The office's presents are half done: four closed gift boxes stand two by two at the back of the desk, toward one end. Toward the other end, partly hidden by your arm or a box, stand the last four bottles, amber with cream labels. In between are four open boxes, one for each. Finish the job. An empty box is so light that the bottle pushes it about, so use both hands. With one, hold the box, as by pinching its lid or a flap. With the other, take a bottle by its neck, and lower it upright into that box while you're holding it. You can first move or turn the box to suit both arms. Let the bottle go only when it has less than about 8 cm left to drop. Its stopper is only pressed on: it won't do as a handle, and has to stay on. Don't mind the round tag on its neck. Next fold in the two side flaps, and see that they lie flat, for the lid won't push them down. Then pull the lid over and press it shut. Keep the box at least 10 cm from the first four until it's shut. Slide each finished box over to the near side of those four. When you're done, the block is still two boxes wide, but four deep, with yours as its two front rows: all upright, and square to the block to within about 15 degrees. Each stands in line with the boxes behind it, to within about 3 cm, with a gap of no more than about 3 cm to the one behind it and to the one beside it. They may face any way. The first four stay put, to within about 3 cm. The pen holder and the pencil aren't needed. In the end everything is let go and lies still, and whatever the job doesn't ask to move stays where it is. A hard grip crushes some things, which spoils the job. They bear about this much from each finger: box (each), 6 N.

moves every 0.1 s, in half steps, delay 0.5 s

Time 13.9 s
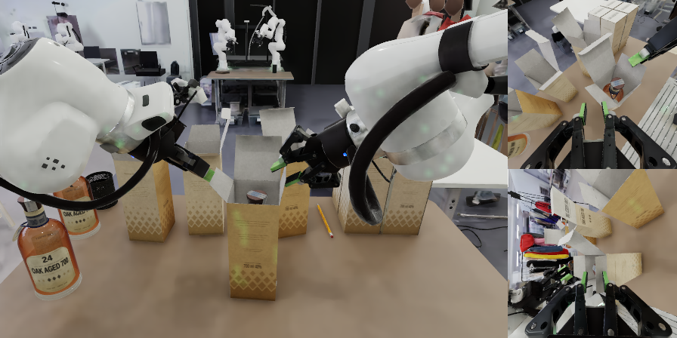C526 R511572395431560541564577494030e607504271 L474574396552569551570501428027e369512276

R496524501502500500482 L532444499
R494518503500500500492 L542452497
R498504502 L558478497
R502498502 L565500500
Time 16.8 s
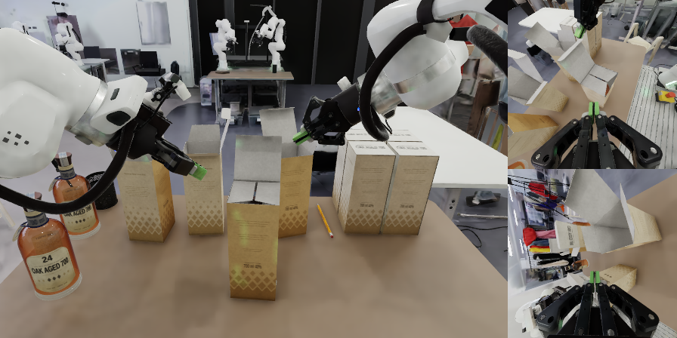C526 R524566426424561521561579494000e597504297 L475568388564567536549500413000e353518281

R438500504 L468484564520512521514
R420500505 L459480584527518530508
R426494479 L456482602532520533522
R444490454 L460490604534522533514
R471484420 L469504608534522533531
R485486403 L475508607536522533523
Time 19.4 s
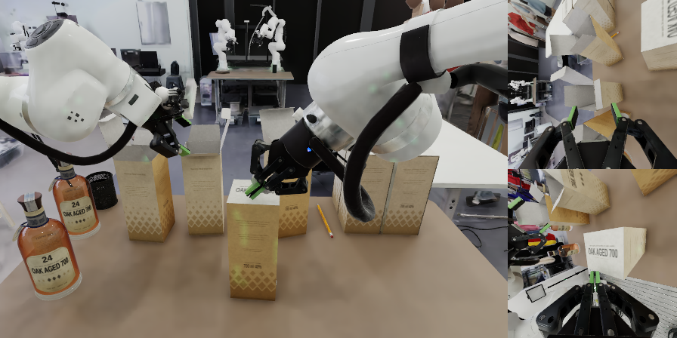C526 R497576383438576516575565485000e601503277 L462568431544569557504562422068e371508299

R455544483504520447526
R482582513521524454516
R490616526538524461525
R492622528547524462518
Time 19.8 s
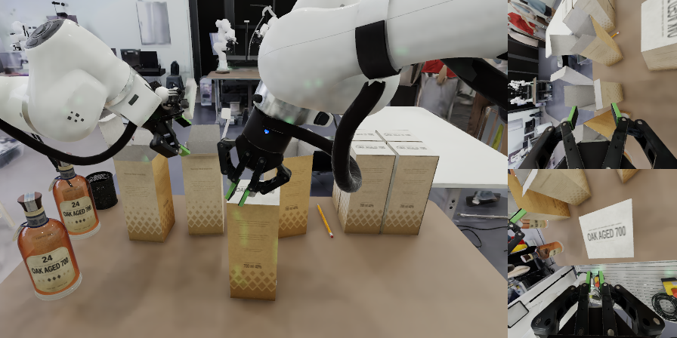C526 R490575374467594506590533472016e592504283 L462568431544569557504562422068e371508299

R497630535549524464521
R497628535547524464512
R504618538549524462522
R508612539551526462514
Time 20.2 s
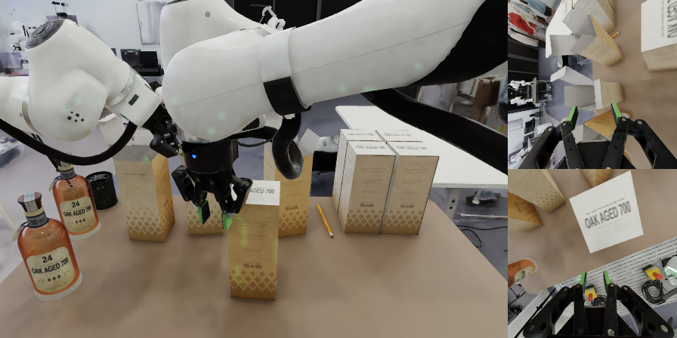C526 R482587371506599514591500458040e579507299 L462568431544569557504562422068e371508299

R520604537551526462516
R528594538549526462509
R523562529536520472500
R513540520523512482500
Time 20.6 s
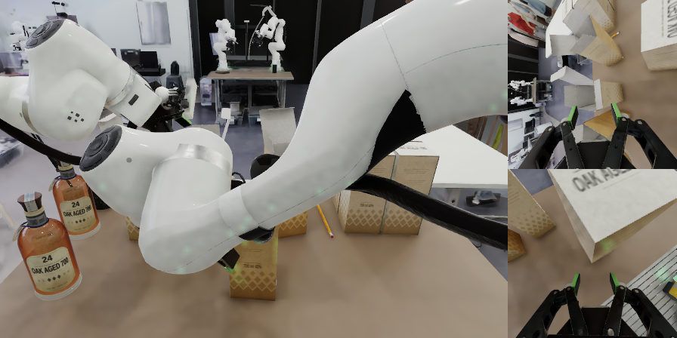C526 R482614377537583543581494441064e563517311 L462568431544569557504562422068e371508299

R508508511509506493500
R505500503
hold
hold
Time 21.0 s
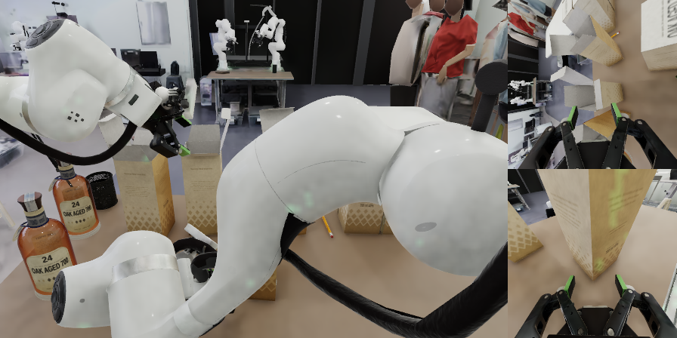C526 R488636383564550558568498427081e542536318 L462568431544569557504562422068e371508299

R504500499
R504500499
hold
hold
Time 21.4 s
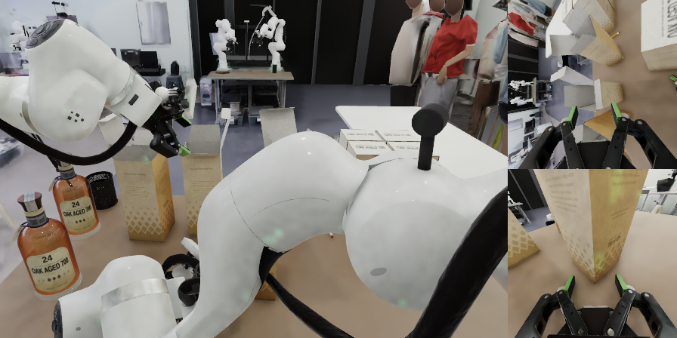C526 R488639385568542560565500424081e536544318 L462568431544569557504562422068e371508299

hold
hold
R509500507
R516500514
R530500524
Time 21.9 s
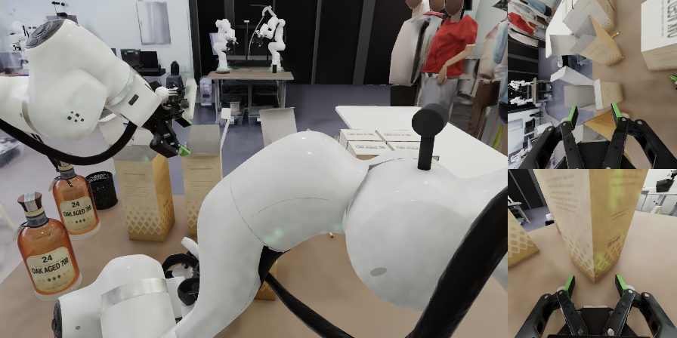C526 R489639385569542559565500424081e537544318 L462568431544569557504562422068e371508299

R535500527
R538500524
R535500519
R536500512
R538500510
R530502507500498502500
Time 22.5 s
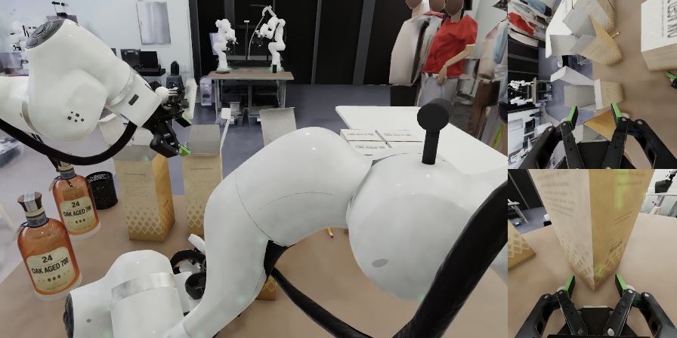C526 R493639388570542558564499423081e538542319 L462568431544569557504562422068e371508299

R521502505
R513502504
R509502503
R507502503
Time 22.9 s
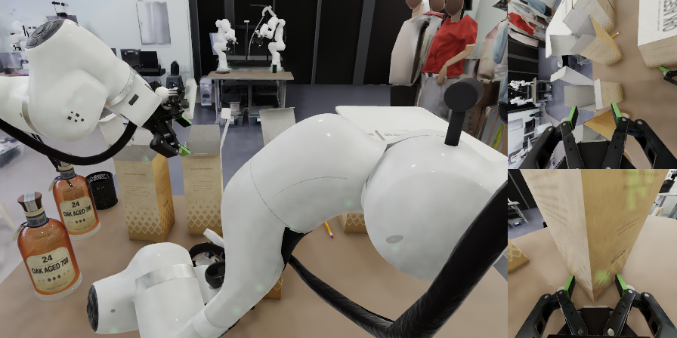C526 R499638392569542558565499424081e542538320 L462568431544569557504562422068e371508299

R507502503
R504500501
hold
hold
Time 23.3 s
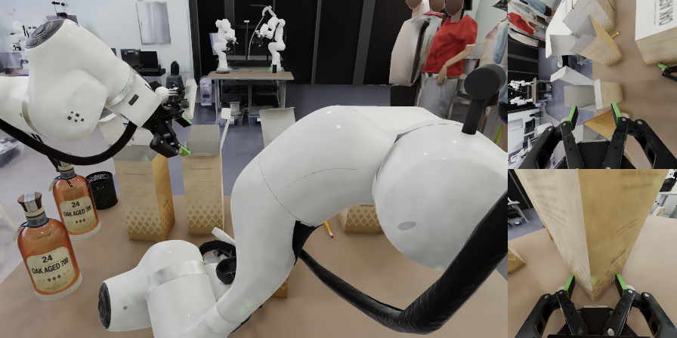C526 R502638392569543559565500424081e544536320 L462568431544569557504562422068e371508299

hold
R515500504 L505506505
R528500508500498500500 L510514511
R557500513500494500500 L520528523
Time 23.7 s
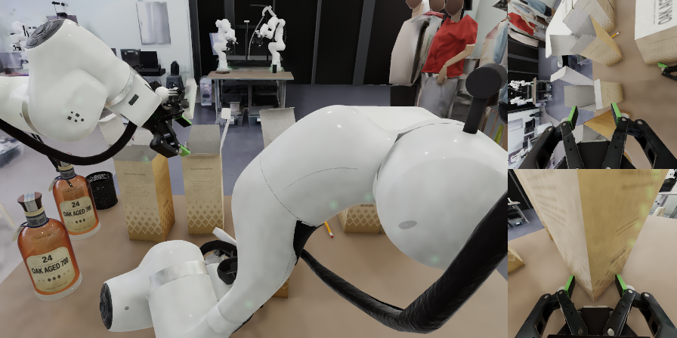C526 R503638393569543559565500424081e544535320 L462568431544569557504562422068e372508299

R576500518500494500500 L525538532
R590500520500494500500 L525538532
R591502522500494500500 L521532529
R588500520 L511516517
R591500522500496502500 L506508511
R589500522 L502502502500500500494
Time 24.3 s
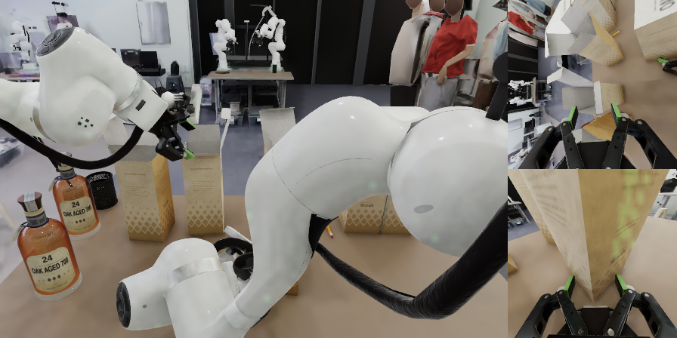C526 R511638395567542560567500426081e548531320 L464573434543570557504562422068e375507302

R589500524500494500500 L500502502500500500494
R589498522 L500500500500500500479
R589500522 L500500500500500500483
R589500524500498502500 L498500500500500500470
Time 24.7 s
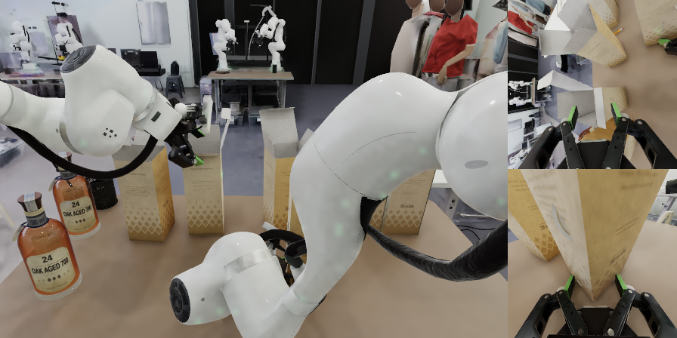C526 R530639399566542562569499428081e558523319 L468578438544569557504562422068e381507309

R500500500500500500500 L500500500
R500500500 L500500500500500500509
R475496494 L500500500500500500517
R502498502 L500500500500500500519
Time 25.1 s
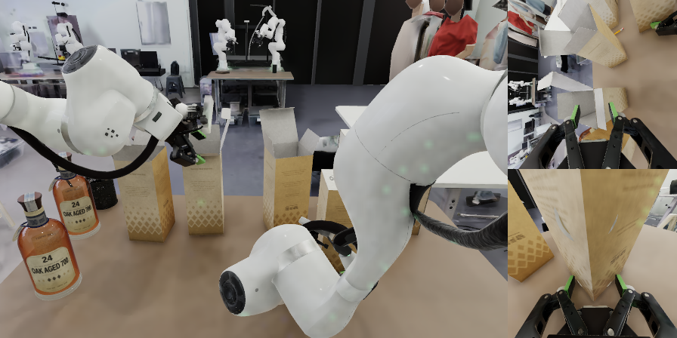C526 R549638404564543564571499429081e566517317 L468578439544569557504562422054e382507309

R499500506 L500500500500500500511
R490496502
R492496501
R494496501
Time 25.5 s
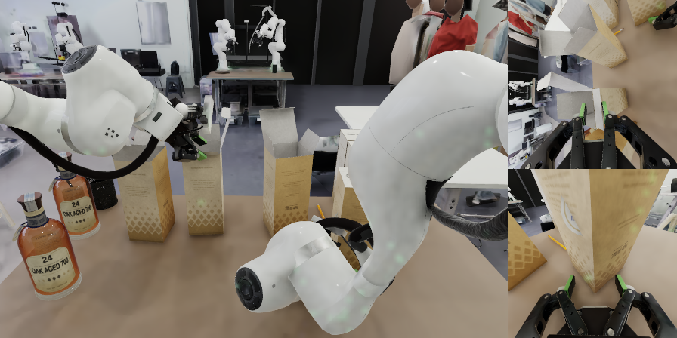C526 R553639404564543564571499429081e569516317 L468578439544569557504562422035e382507309

R494496501
R496498501
hold
hold
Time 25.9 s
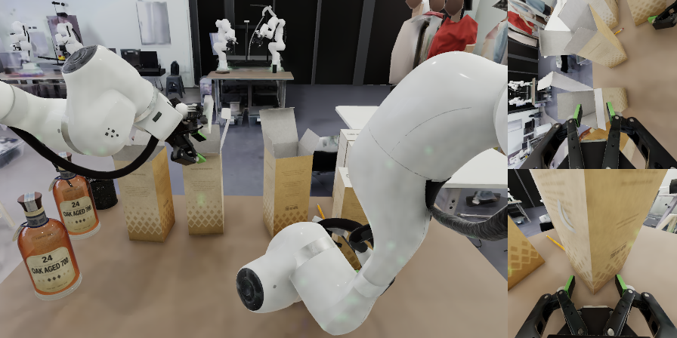C526 R554639405564543563570499429081e569516317 L468578439544569557504562422051e382507309

hold
R505500503
R509502507500502500500
R518506513500504500500
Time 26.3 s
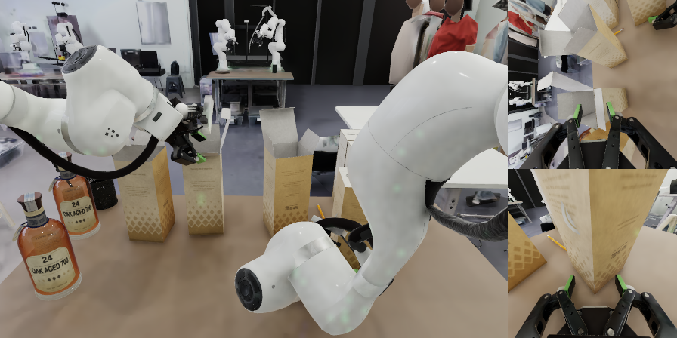C526 R553639405564543564571499429081e568516317 L468578439544569557504562422051e382507309

R523510517500506500500
R528508522500506502500
R534504523
R549498529
R555500528500498500500
R559502529500494500500
R557500529500490500500
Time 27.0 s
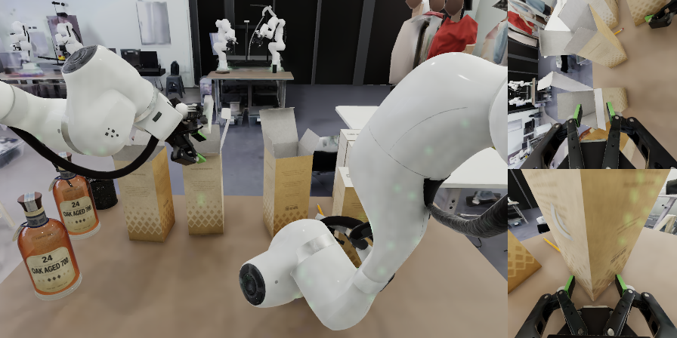C526 R557639407566542562568499427081e569517318 L468578439544569557504562422051e382507309

R563504526500492502500
R566502522500494502500
R567502516
R566498510
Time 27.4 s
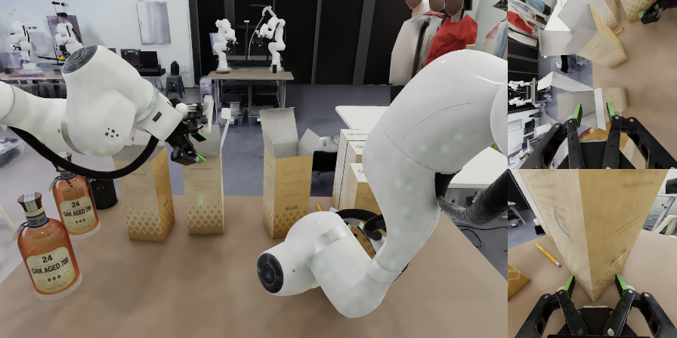C526 R566639413566542562568499427081e572516319 L468578439544569557504562422051e382507309

R566494508
R560492507
R537496504
R529502505
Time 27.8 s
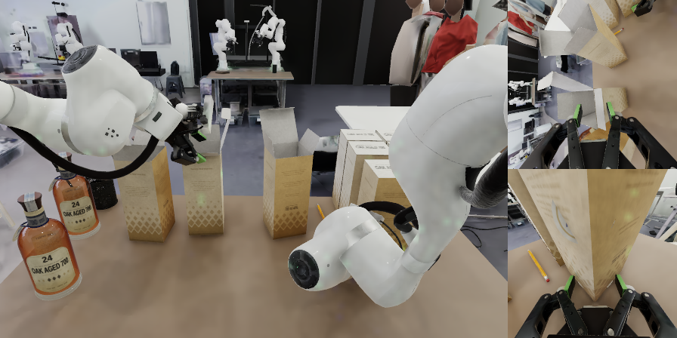C526 R578639418563542565572500431081e577514319 L468578439544569557504562422051e382507309

R528506508
R536506508
R525508504
R518508501
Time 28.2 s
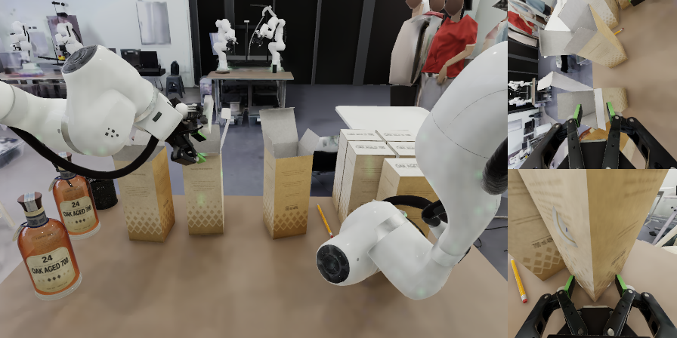C526 R591638420563543565572500431081e582513319 L468578439544569557504562422051e382507309

R519504503
R525502504
R523504504
R515508504
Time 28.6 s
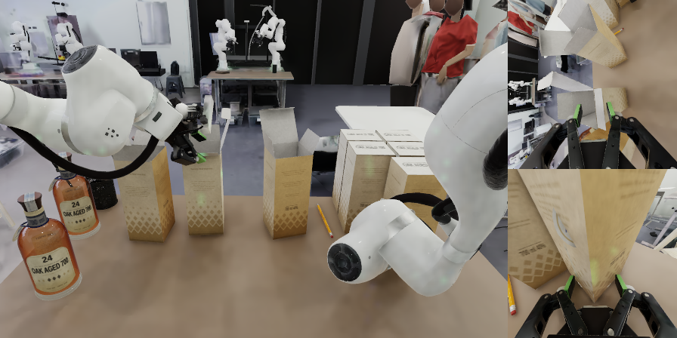C526 R595638421563542566572500431081e583512319 L468578439544569557504562422051e382507309

R515506504
R517506503
R517504503
R510504500
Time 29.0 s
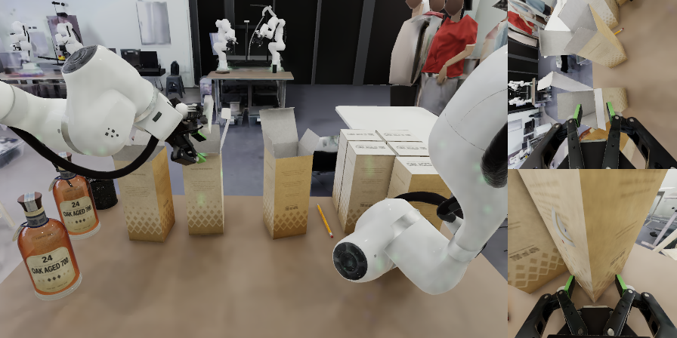C526 R598638422563542565572500431081e584512319 L468578439544569557504562422051e382507309

R504502499
R504502499
R500500500
hold
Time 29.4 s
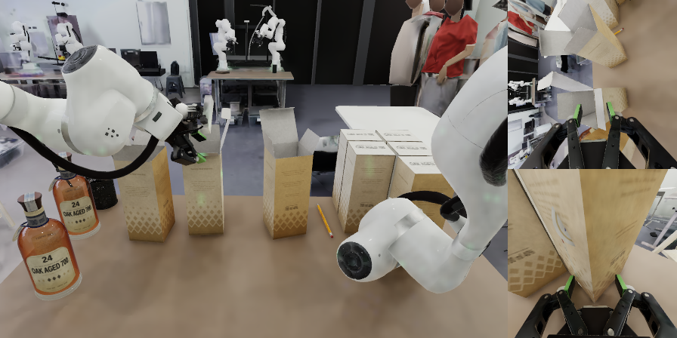C526 R600638423563542566572500431081e585512320 L468578439544569557504562422051e382507309

hold
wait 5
R490498489
R480494479
R472490466 L498500500500500500486
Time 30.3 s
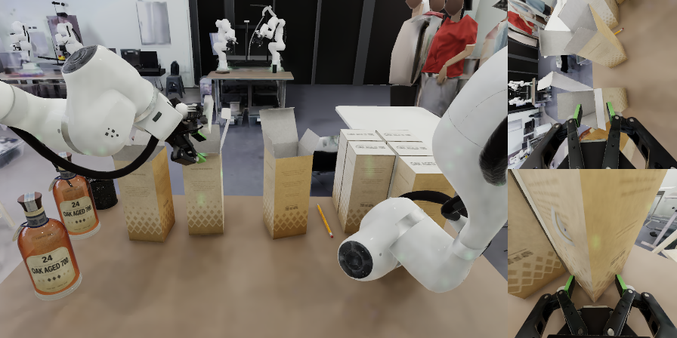C526 R601638423563543565572500431081e585512319 L468578439544569557504562422051e382507309

R474488464 L498500500500500500486
R486494478 L498500500500500500474
R496498490 L500500500500500500482
L500500500500500500469
L500500500500500500476
L500500500500500500479
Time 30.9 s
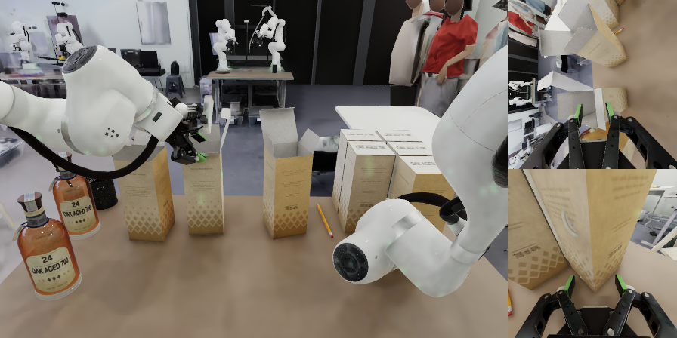C526 R596637419562543565572500431081e585511317 L468578439544569557504562422043e382507309

L500500500500500500487
L498504498498500500495
L498504498
L498504498
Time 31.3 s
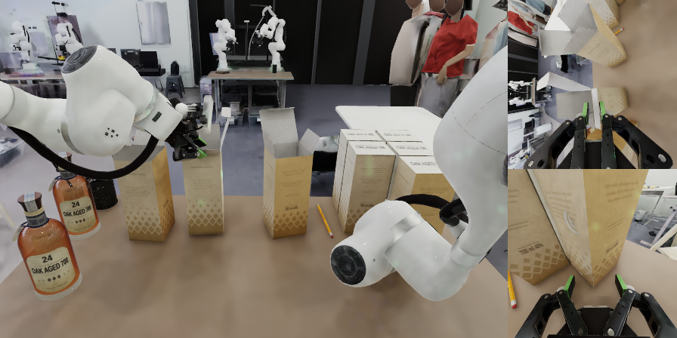C526 R595636417563543565572500431081e585511315 L468578439544569557504562422017e382507309

hold
hold
hold
hold
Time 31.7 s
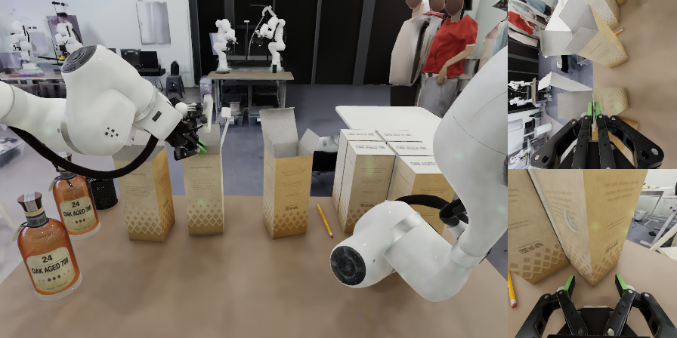C526 R595636417563543565572500431081e585510315 L468578439544569557504562422003e382507309

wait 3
R488486500492496503500 L499500504
R477470498485494508500 L498496511
R456434491469488519500 L498482511
R443416485457484523500 L496472511
R460438490470490517500 L499476504
R468452489472494513500 L499476480498496498497
R466476491475492510500 L501484480
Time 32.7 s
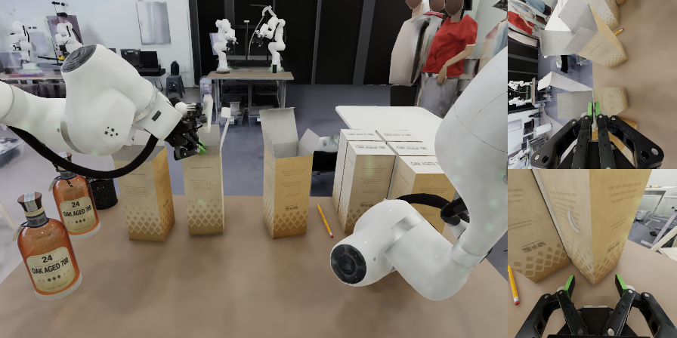C526 R594635417561545565573499432081e586509313 L468578439544569557504562422003e382507309

R453434497469490519500 L499472468500494500497
R466450491474490514500 L495484483
R450438492467488519500 L504484459494484499497
R463454494474490514500 L502492473494486499497
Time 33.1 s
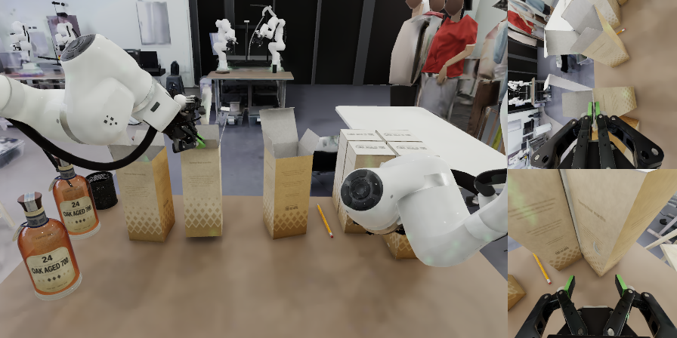C526 R585621415548566557579494439081e596504296 L467575440543570557505561421003e381507308

R446428490463486520500 L508486458492480501497
R440410481459478523500 L508490458489464496497
R427380475454474528500 L514490447489456498497
R455380459471466521500 L518492459495454497497
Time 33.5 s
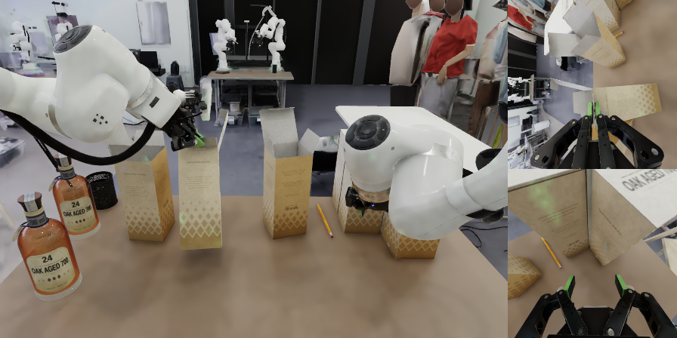C526 R577610413537581546584492447081e599503290 L467572435541571557509559420003e379506303

R468390452487458518500 L513494470497452496497
R484390438501454516492 L516492475500452498497
R487388431502454514492 L518492473498452498497
R484412426507470507488 L518492475497452496497
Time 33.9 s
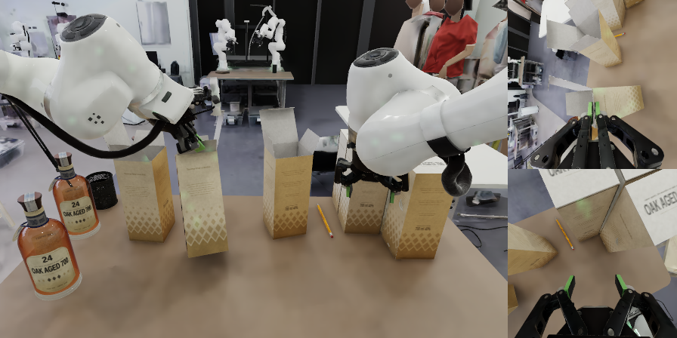C526 R565593410519595526592493460081e602503287 L469571426531575558526552419003e381506296

R481434422512486502494 L516492475497452496497
R484472452515502496480 L516492475497454496497
R492498487515510494485 L518492475498454498497
R497518529509508494486 L512492474497454496497
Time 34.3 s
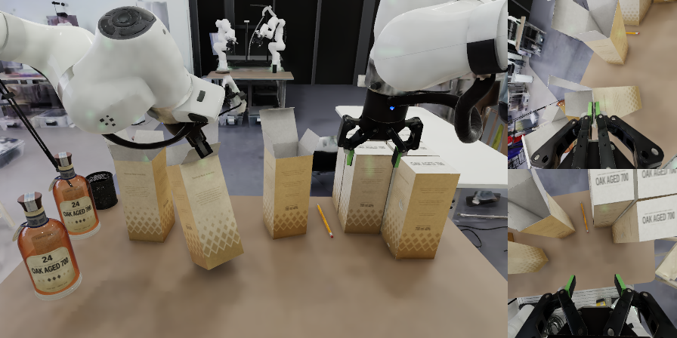C526 R560569400501598522600501491076e610504277 L472571418512577563554548431003e387505290

R496518539506504499500 L504492473497452494497
R500508526 L488492474499454492497
R498500512 L479492471498456490497
R496496503 L498500474500466490497
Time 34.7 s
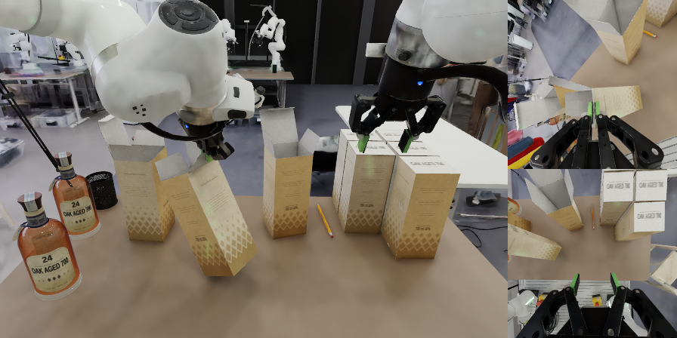C526 R557557387499595530600501498059e619508264 L475571412492579560576544453003e393505291

L519506479498474488497
L557516489500486488497
L578518496500494488497
L593520497500498486497
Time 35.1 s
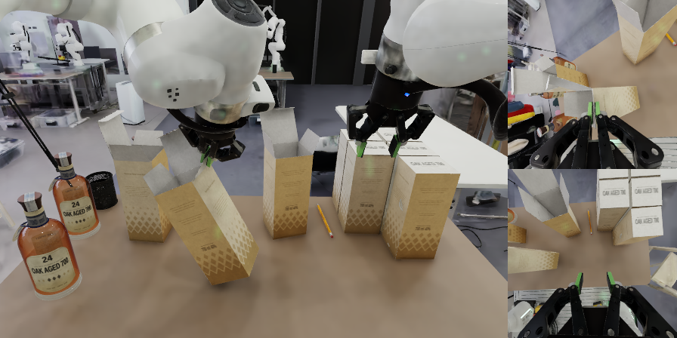C526 R557560392502594534600500495050e616507266 L474571406476582553590539481003e398505294

L593522497498498488497
L587518498498498490497
L585512497499498492497
L572504497
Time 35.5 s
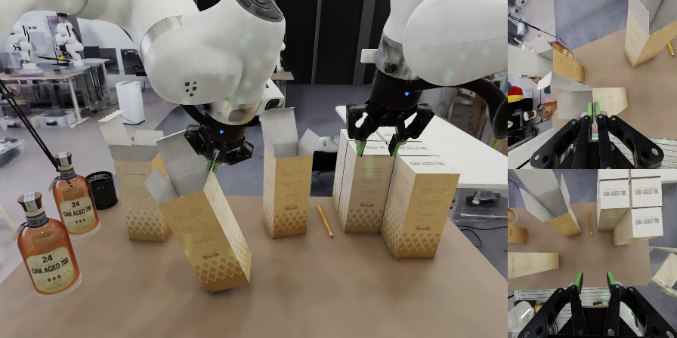C526 R557560392502594534600500495050e616507266 L481572402475584548595531495003e401505297

L565496500
L535496501
L511496502
L498496502
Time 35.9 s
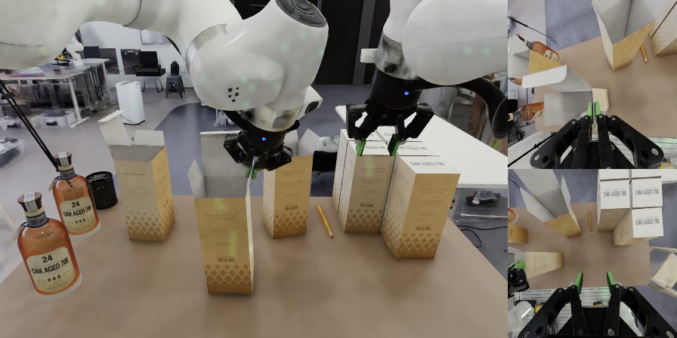C526 R557559392502594534600500495050e616507266 L500576401482587547597523495003e409507306

L500496502
L502496502
L500496502
hold
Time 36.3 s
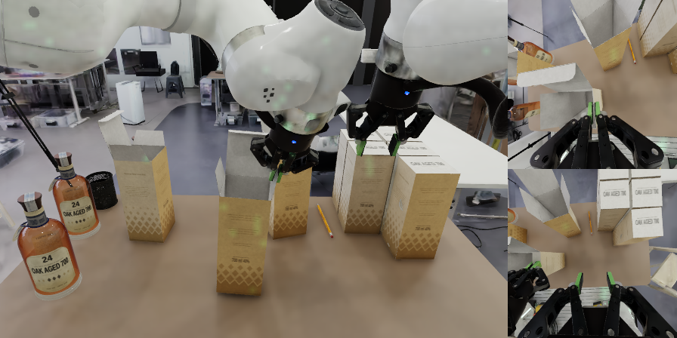C526 R557559392502594534600500496050e616507266 L510577400482587546597522496003e415509313

hold
hold
hold
hold
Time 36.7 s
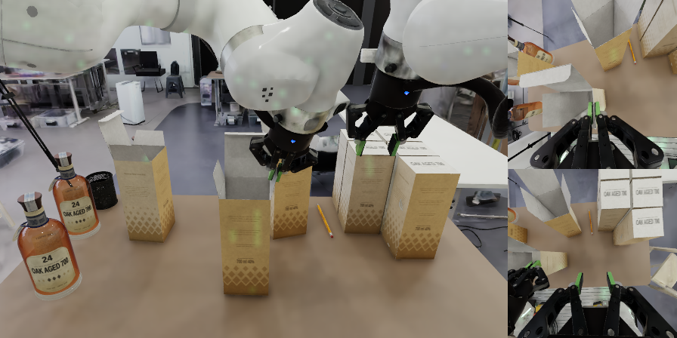C526 R556559392501594534600500496050e616507266 L510577401483587547598522496003e415509312

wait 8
L500500500502500498514
L500500500502500498505
hold
hold
hold
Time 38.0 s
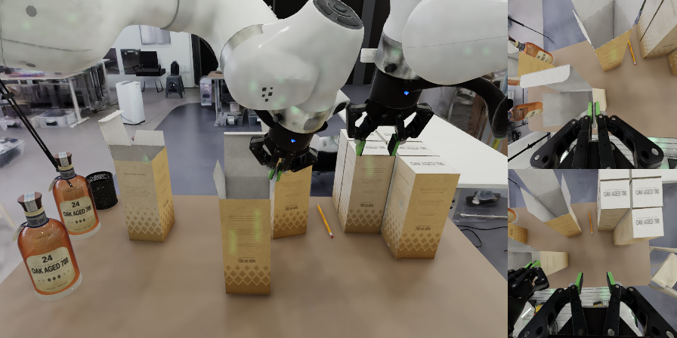C526 R556559392501594534600500496050e616507266 L510577401483587547598522496003e415509312

hold
hold
hold
hold
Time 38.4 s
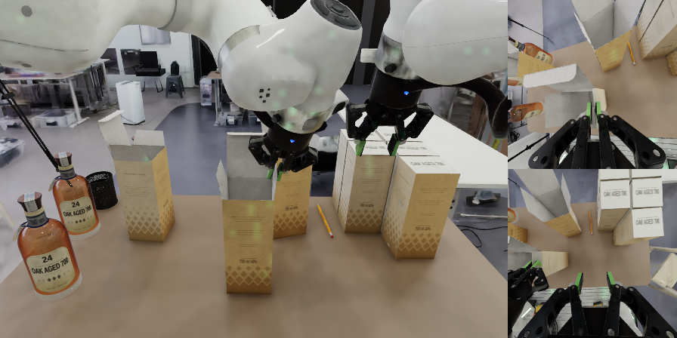C526 R556559392501594534600500496050e616507266 L510576401484586548598521496008e414509312

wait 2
L501490496500500498517
L501482492502502498517
L493458479505502491517
L484442466508502485509
R486502500501500504500 L451442459511502478500
R474504500501500506500 L425458459512502476500
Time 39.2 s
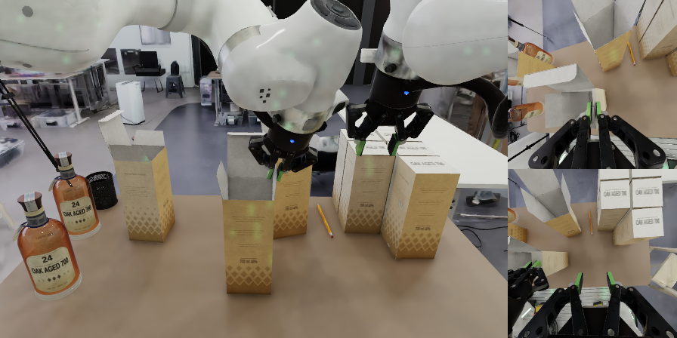C526 R556559392501594534600500496050e616507266 L510576401484586548598520496010e414508311

R444508503500500514500 L395484466511502480500
R422512506501500520500 L382496470508502487500
R408514509502498524500 L371508480505492493500
R408516507502500524500 L371512488504484497500
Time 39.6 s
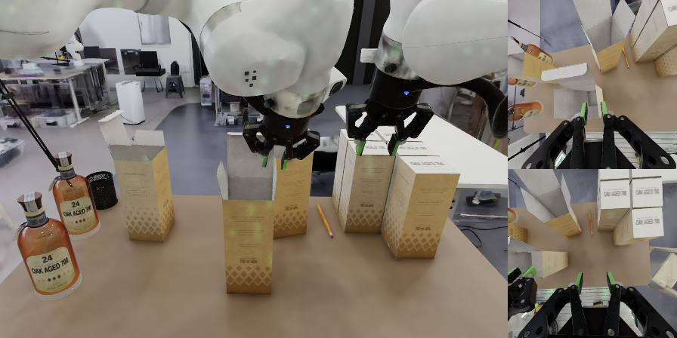C526 R556559392501594534600501496050e616507266 L508566396491585551599512496028e407507303

R408514505500500526495 L370518494505470503505
R406514505500500524495 L370522498507458503505
R418512505501500522494 L368520501509454505510
R428510505501500518500 L370520500509456505507
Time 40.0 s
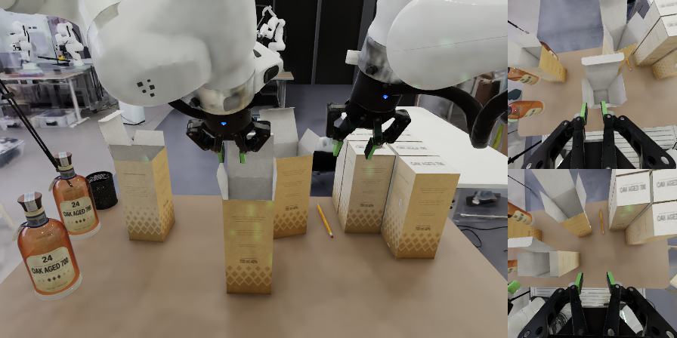C526 R543561393490593535599512496050e614506269 L486562390501582557600501498028e389507281

R460504502500498512500 L368514501509462505513e506530434
R478502501499498506500 L368510501507468503508e506532436
R494498501 L366504501507470503513
L368502501505472503507
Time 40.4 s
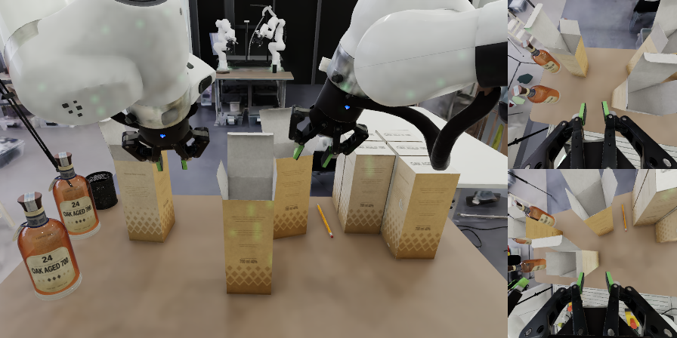C526 R524564394473590535595530496045e611505273 L458565389485580558597501523034e380512267

L377518501505470503512
L381534503507466503507
L399562502507462505508
L413574504509460505500
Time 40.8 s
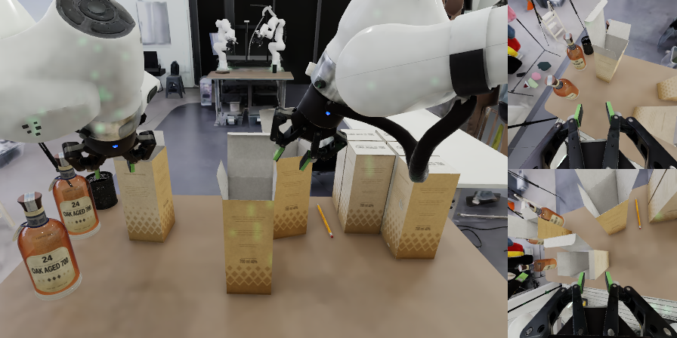C526 R516565395467587536593537496043e609504276 L430568390467577555587502549049e381517255

L444564503507468503500
L464542506505480503500
L486514502502492502500
L494504499
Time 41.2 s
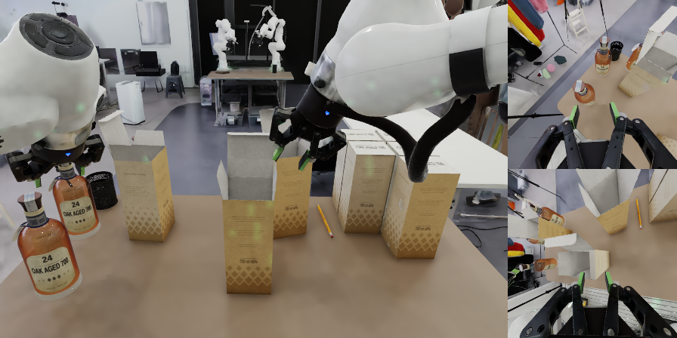C526 R516565395466587535593537496043e609504277 L404573390453574548572501570063e384521249

hold
hold
hold
hold
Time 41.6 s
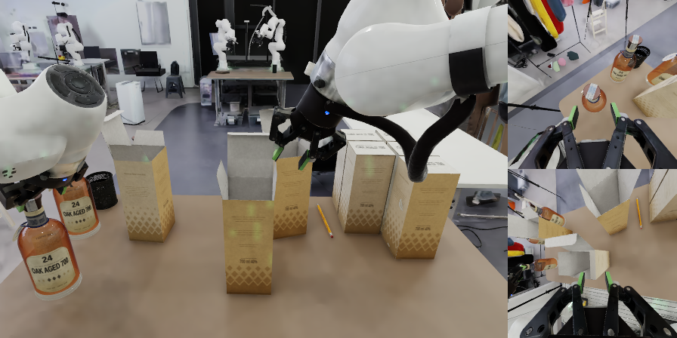C526 R516565395466587535593537496043e609504277 L393584390442571539556500583066e391519251

hold
hold
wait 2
R500506502 L496514501
R499512504 L492528501
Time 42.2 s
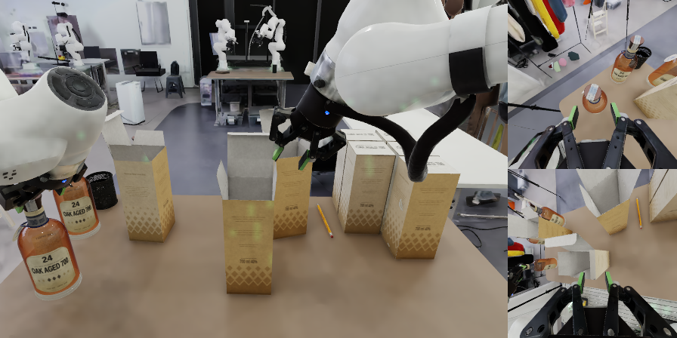C526 R516565395466587535593537496043e609504277 L392584390442571539556500583066e392519251

R494526511502500500513 L481544509500498500500
R490534516502500500513 L474550516
R487544520500500500513 L469546523500498500495
R483544521 L469540523500500500495
R484536517 L475526518500500502492
